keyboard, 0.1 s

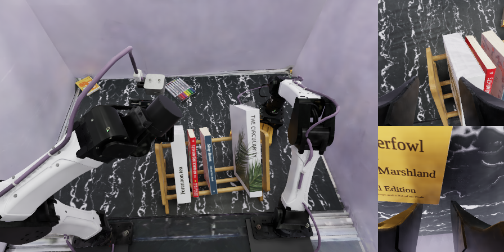R 366 806 549, 1 100 3, 20 -3 98, 34. L -93 492 333, 7 58 81, 100 0 -8, 50. Camera 830, -1 83 56, 100 2 0

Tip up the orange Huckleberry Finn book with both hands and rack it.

R> a5 w4 q2 x1 L> x1
